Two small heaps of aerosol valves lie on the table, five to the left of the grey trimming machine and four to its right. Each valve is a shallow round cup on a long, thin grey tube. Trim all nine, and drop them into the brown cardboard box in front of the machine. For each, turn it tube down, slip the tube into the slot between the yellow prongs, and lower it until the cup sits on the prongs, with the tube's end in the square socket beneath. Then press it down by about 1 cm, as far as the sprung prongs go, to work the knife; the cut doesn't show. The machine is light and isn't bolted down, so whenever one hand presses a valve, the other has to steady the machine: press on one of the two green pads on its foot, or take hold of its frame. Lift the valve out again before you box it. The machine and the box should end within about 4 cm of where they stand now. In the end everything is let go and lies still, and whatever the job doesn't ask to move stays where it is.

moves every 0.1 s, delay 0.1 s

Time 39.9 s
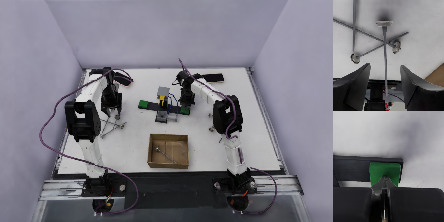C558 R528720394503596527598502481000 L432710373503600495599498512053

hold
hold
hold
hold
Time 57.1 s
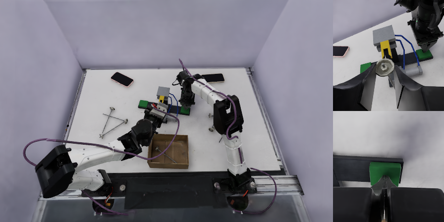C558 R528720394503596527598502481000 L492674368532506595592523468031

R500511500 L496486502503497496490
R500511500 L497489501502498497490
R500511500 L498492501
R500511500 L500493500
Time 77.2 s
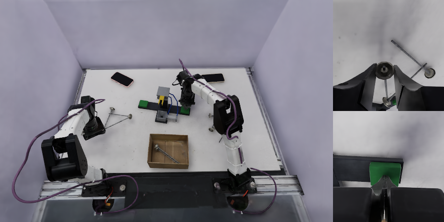C558 R528720394503596527598502481000 L420714354477597510452480586031

R500511500 L517461510512521518490
R500511500 L517461511513521518490
R500511500 L519461511513521519490
R500511500 L519461512514521519490
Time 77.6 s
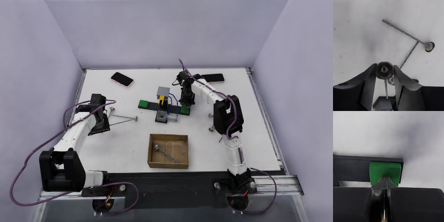C558 R528720394503596527598502481000 L426707355468592523472467590031

R500511500 L520462513515520519490
R500511500 L520463513515520519490
R500511500 L520463514516520518490
R500511500 L521464515517520518490
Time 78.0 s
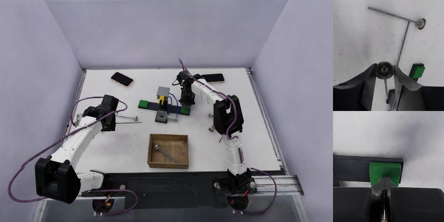C558 R528720394503596527598502481000 L434701356460583539499457590031

R500511500 L522464516518520518490
R500511500 L524465516518519518490
R500511500 L524467515518519518490
R500511500 L524470514518519518490
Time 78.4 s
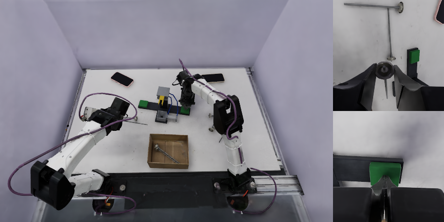C558 R528720394503596527598502481000 L442694359459571557525448582031

R500511500 L524471513518519518490
R500511500 L524471512518519518490
R500511500 L525470513518519518490
R500511500 L526470512518519518490
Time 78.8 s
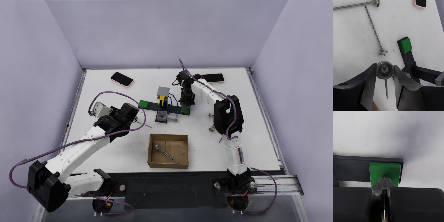C558 R528720394503596527598502481000 L450689361463557573550445567031

R500511500 L527470512518519517490
R500511500 L529470512519520517490
R500511500 L529469511519520516490
R500511500 L530468511519520516490
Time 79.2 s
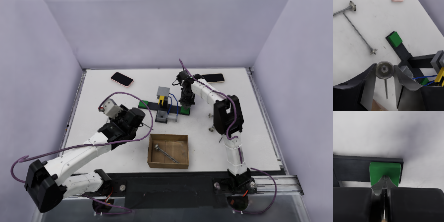C558 R528720394503596527598503481000 L459686363473541587574450546031

R500511500 L531467510519520515490
R500511500 L533466510519520514490
R500511500 L533467509519520514490
R500511500 L534466508519521513490
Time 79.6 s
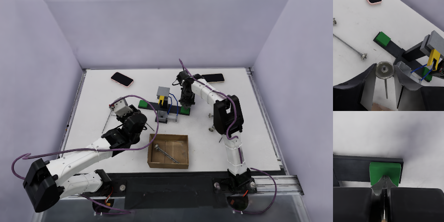C558 R528720394503596527598503481000 L466683365485529595587459526031

R500511500 L536467507519522513490
R500511500 L538469506518524513490
R500511500 L540471504518525513490
R500511500 L541473503518525513490
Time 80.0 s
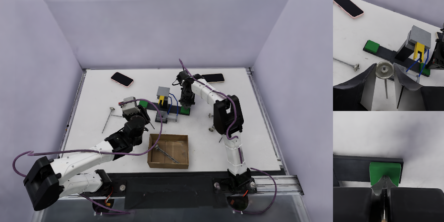C558 R528720394503596527598503481000 L473678367499516599596471505031

R500511500 L533475502515520509490
R500511500 L532476501514519508490
R500511500 L529476500514518506490
R500511500 L529479499513518506490
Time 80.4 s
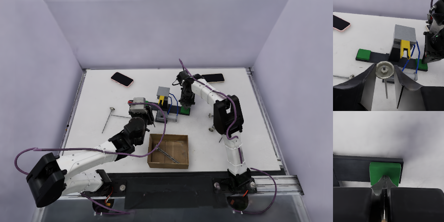C558 R528720394503596527598503481000 L481675369516508598598485486031

R500511500 L524482498511514504490
R500511500 L522482497511513503490
R500511500 L520482497510512502490
R500511500 L520483497510512502490
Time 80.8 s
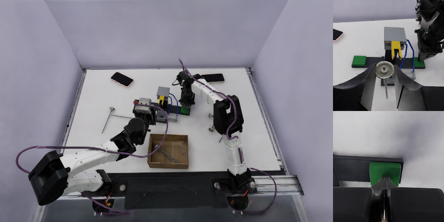C558 R528720394503596527598503481000 L485675369524505597597492477031

R500511500 L521483497510513502490
R500511500 L521484497510513503490
R500511500 L519484496510512502490
R500511500 L515483497509509500490
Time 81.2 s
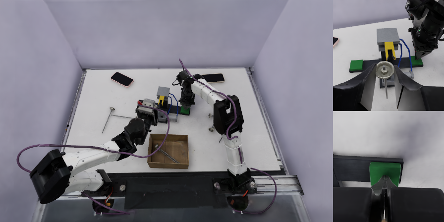C558 R528720394503596527598503481000 L488675369531503595595499469031

R500511500 L512483497507507498490
R500511500 L510483498507506497490
R500511500 L509483498506505497490
R500511500 L509483498506505496490
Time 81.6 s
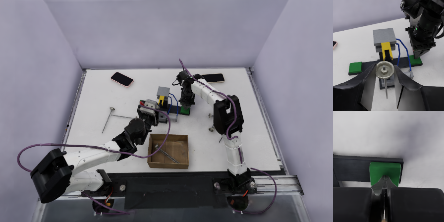C558 R528720394503596527598503481000 L489675369534503594594502466031

R500511500 L508484498506505496490
R500511500 L507485498505504496490
R500511500 L505488499504503497490
R500511500 L503492499503501498490
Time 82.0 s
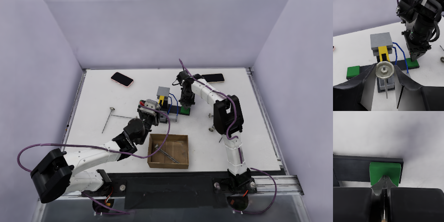C558 R528720394503596527598503481000 L491672369537498593593501463031

R500511500 L502495499
R500511500 L501498500
R500511500 L500500500
R500511500 L499502501
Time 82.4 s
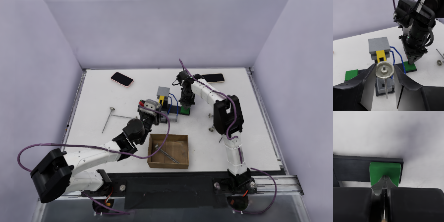C558 R528720394503596527598503481000 L492670369538496592592500462031

R500511500 L499502501
R500511500 L499502501
R500511500 L499502501
R500511500 L499501500
R500511500
R500511500
R500511500 L500502506
R500511500 L502503512499498501490
R500511500 L504505521499496500490
R500511500 L506502529500495499490
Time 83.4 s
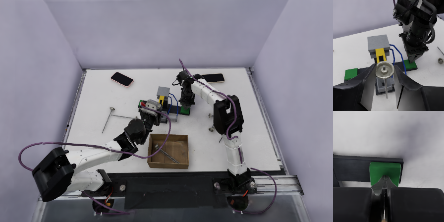C558 R528720394503596527598503481000 L493673369538499592592502462031

R500511500 L504493531502494497490
R500511500 L503486528503495495490
R500511500 L502482524504496494490
R500511500 L502483522504496494490
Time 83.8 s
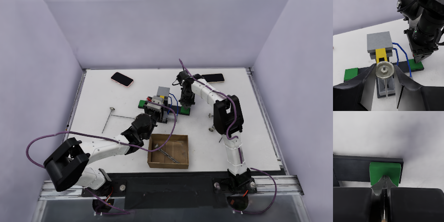C558 R528720394503596527598503481000 L495677377534502594594504466031

R500511500 L502488522504496494490
R500511500 L502493522503496495490
R500511500 L500500518503497495490
R500511500 L499504514504497495490
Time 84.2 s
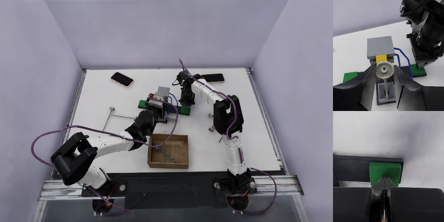C558 R528720394503596527598503481000 L496679382532502595595504468031

R500511500 L498512510503498496490
R500511500 L497516506502499497490
R500511500 L497518503
R500511500 L496517502500500499490
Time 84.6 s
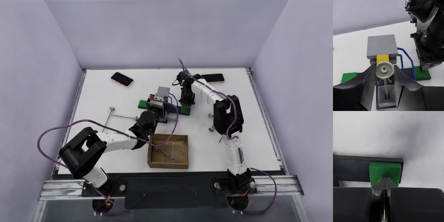C558 R528720394503596527598503481000 L495683384529500596596503471031

R500511500 L496519502498500501490
R500511500 L496522501496500503490
R500511500 L496525500495500504490
R500511500 L496527500494500505490
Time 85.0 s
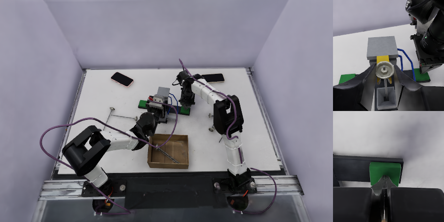C558 R528720394503596527598503481000 L495684385529497596596501471031

R500511500 L496529499494500505490
R500511500 L496531499493500506490
R500511500 L495532499493501506490
R500511500 L495530499493501506490
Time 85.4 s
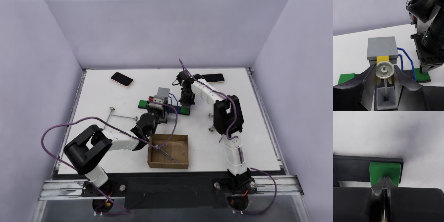C558 R528720394503596527598503481000 L495685385528496596596501472031

R500511500 L496529499493501506490
R500511500 L495529499492501507490
R500511500 L495529499492501507490
R500511500 L496529499492501507490
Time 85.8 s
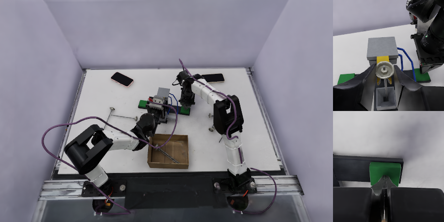C558 R528720394503596527598503481000 L495685385528496596596500472031

R500511500 L496529499492501507490
R500511500 L496529499492500507490
R500511500 L496526498493500507490
R500511500 L496525498493500506490
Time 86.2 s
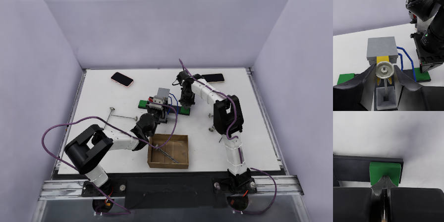C558 R528720394503596527598503481000 L495685385529496596596501471031

R500511500 L496525498493500506490
R500511500 L496501499496500503490
R500511500 L496477499500499499490
R500511500 L498459499
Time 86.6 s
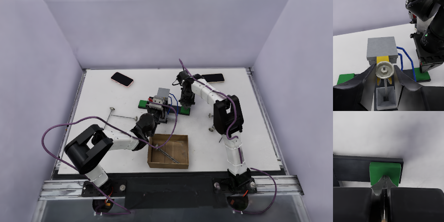C558 R528720394503596527598503481000 L495685385530497595595501470031

R500511500 L500443499
R500511500 L500445497496496497490
R500511500 L499451493494494494490
R500511500 L496455487491489490490
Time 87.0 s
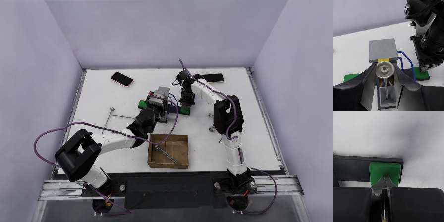C558 R528720394503596527598503481000 L495678384528504596596502471031

R500511500 L494457481488486487490
R500511500 L492457476485483485490
R500511500 L488455474485481484490
R500511500 L485460471484479484490
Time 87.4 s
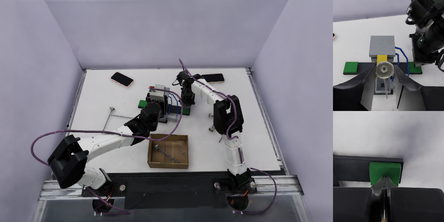C558 R528720394503596527598503481000 L495673379520517596598494480031

R500511500 L483467468483479485490
R500511500 L482477465482479485490
R500511500 L480484463482478486490
R500511500 L481494463482478487490
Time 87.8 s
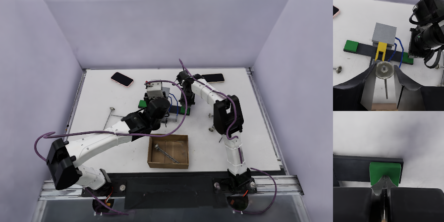C558 R528720394503596527598503481000 L494668370508535593598481498031

R500511500 L483503464482478488490
R500511500 L485512467482478488490
R500511500 L486515468483478488490
R500511500 L489516471484479487490
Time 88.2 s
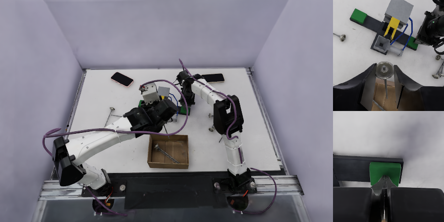C558 R528720394503596527598503481000 L491674358493556583594476524031

R500511500 L494517471484480486490
R500511500 L498520473484481485490
R500511500 L501523474484481484490
R500511500 L504526476484482484490
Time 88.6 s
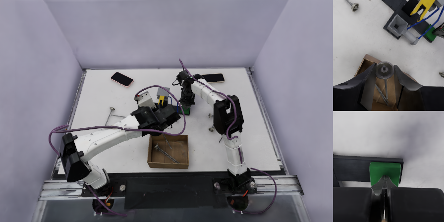C558 R528720394503596527598503481000 L488684350485570570587476543031

R500511500 L504529478484483485490
R500511500 L503524483488487489490
R500511500 L504526485489488490490
R500511500 L504526488490488489490
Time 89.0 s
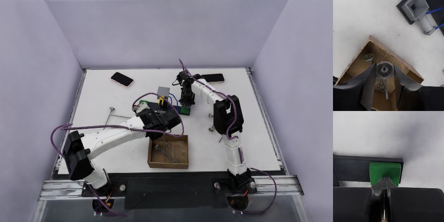C558 R528720394503596527598503481000 L490694342484582554577476559031

R500511500 L504527490491488489490
R500511500 L507525493493489490490
R500511500 L512518498496491489490
R500511500 L513513501498493490490
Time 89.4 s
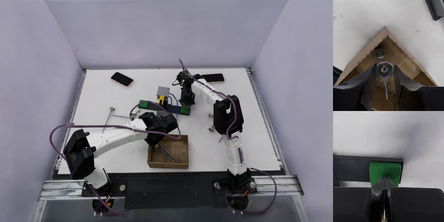C558 R528720394503596527598503481000 L488706336481590540568483571031

R500511500 L512509503500494491490
R500511500 L511505504501495492490
R500511500 L510503504501496493490
R500511500 L509502505502497493490
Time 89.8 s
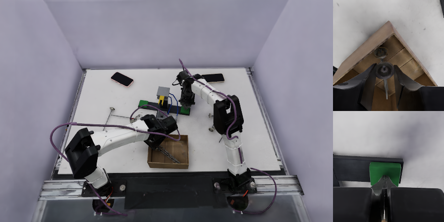C558 R528720394503596527598503481000 L489711335483592535565483574031

R500511500 L508502505502497494490
R500511500 L508502505502497494490
R500511500 L509500506502497494490
R500511500 L508498507503498495490
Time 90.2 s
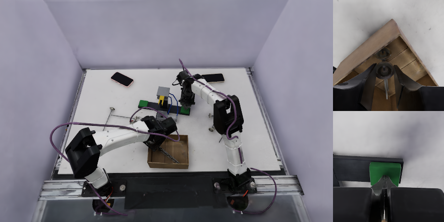C558 R528720394503596527598503481000 L489714334485593532563484576031

R500511500 L508495507504498496490
R500511500 L507494507504499496515
R500511500 L507493508504499496515
R500511500 L507492507504500496514
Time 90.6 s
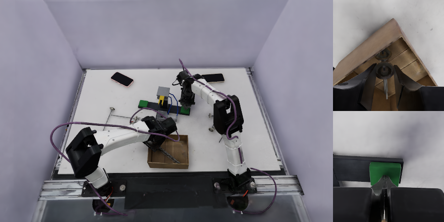C558 R528720394503596527598503481000 L490715333485594531561484577037

R500511500 L506492507504500497500
R500511500 L505492507504499497500
R500511500 L504493506504500497500
R500511500 L504493506504500498500
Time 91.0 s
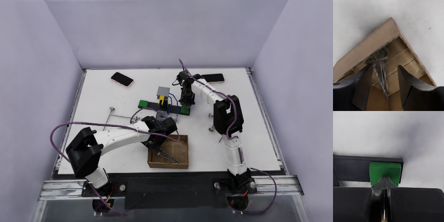C558 R528720394503596527598503481000 L491715334486594532561483577044

R500511500 L503493505503500498500
R500511500 L501494504
R500511500 L501494503
R500511500 L501494503
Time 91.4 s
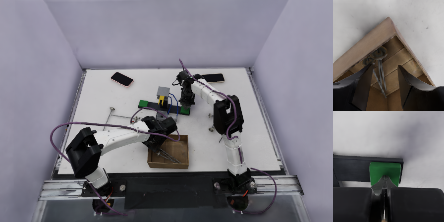C558 R528720394503596527598503481000 L491715335487593533561481577044

R500511500 L501495502
R500511500 L501497502
R500511500 L501498501
R500511500
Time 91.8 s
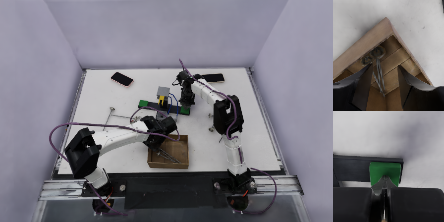C558 R528720394503596527598503481000 L491713335488593535560479577044

R500511500
R500511500
R500511500
R500511500
R500511500 L498489502499504501500
R500511500 L496477504498508501500
R500511500 L486472512496513502500
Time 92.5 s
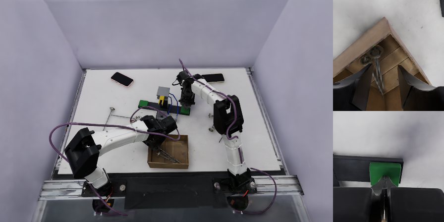C558 R528720394503596527598503481000 L492712336489593535561478576044

R500511500 L475473516494517504500
R500511500 L469480515492518505500
R500511500 L466489514491521506500
R500511500 L468495514490523505500
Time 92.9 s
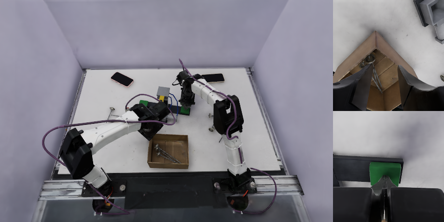C558 R528720394503596527598503481000 L485702345491593536567478571044

R500511500 L469498514491524504500
R500511500 L470500517491524502500
R500511500 L472501519492525501500
R500511500 L474502519492525501500
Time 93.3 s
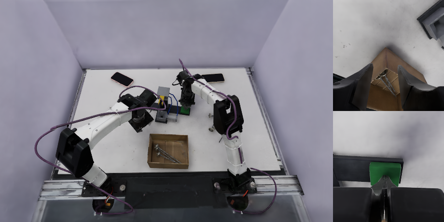C558 R528720394503596527598503481000 L471701353492595531578487561044

R500511500 L476505522492525501505
R500511500 L477509524492525501505
R500511500 L478513524492525501500
R500511500 L476515525492524500500
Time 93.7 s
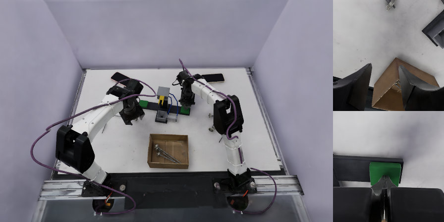C558 R528720394503596527598503481000 L461700360494596528587491549049

R500511500 L477514527493525499500
R500511500 L479513528494524498500
R500511500 L478514529494524498500
R500511500 L477515528494524499500
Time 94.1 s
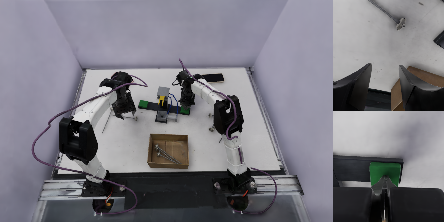C558 R528720394503596527598503481000 L449702369497597522594495533049

R500511500 L478515527494524499500
R500511500 L476517526493524499500
R500511500 L476518525492524499500
R500511500 L476519523491523498500
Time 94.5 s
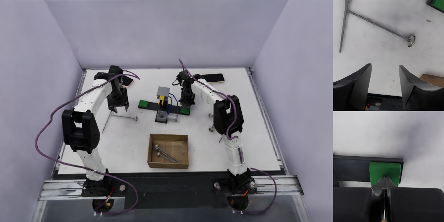C558 R528720394503596527598503481000 L440704379498598521598498519049

R500511500 L476521522491522498500
R500511500 L477522520491522498500
R500511500 L479522518491521498500
R500511500 L487519511492518497500
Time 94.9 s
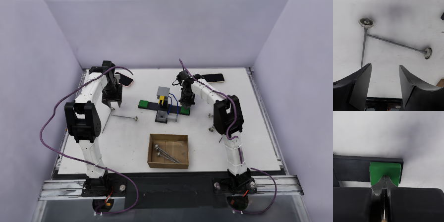C558 R528720394503596527598503481000 L430707388499599516600501503049

R500511500 L491519507492516497505
R500511500 L495518504493514496505
R500511500 L496518505493513496500
R500511500 L496519505494511496500
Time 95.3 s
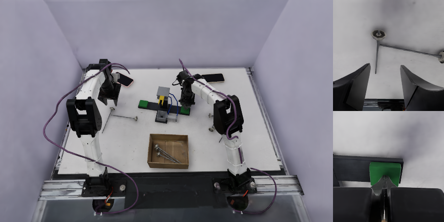C558 R528720394503596527598503481000 L424710392499599513600502491053

R500511500 L498519503494509496500
R500511500 L500518501494508496500
R500511500 L501516502495507496500
R500511500 L501516502495507495500
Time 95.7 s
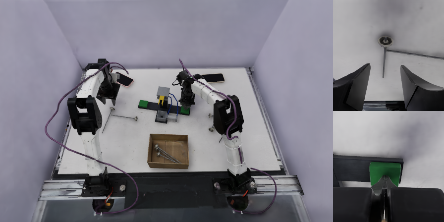C558 R528720394503596527598503481000 L421712395499599512599503485053

R500511500 L501516502495507495500
R500511500 L501516501495506495500
R500511500 L504515499495505495500
R500511500 L507514497495504495500
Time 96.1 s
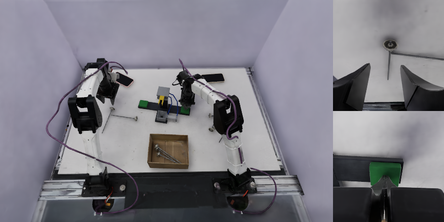C558 R528720394503596527598503481000 L419713397499599511598503481053

R500511500 L508513496495503495500
R500511500 L508512497496503495500
R500511500 L508512497496503495500
R500511500 L509513497496503495500
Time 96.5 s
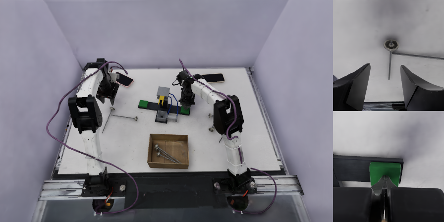C558 R528720394503596527598503481000 L418713397499599510598503480053

R500511500 L508512497496502496500
R500511500 L506508498497501497500
R500511500 L504503498
R500511500 L502499500
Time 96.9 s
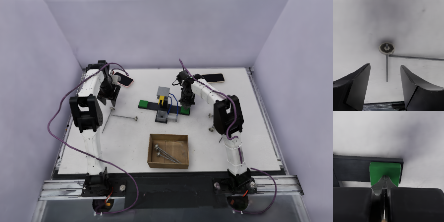C558 R528720394503596527598503481000 L420717396503600506598498479053

R500511500 L501497501
R500511500 L501497501
R500511500 L500497500
R500511500
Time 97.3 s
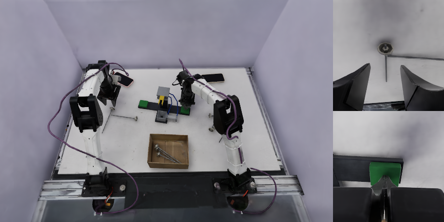C558 R528720394503596527598503481000 L420717396504600506598497478053

R500511500
R500511500 L500508499500501500495
R500511500 L499517499500501500495
R500511500 L499518498
R500511500 L500520499
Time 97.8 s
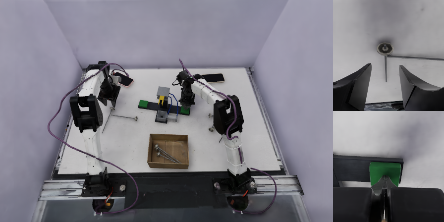C558 R528720394503596527598503481000 L420720394504600503597497478049

R500511500 L500517503
R500511500 L500517505503501501500
R500511500 L500516504
R500511500 L499514504
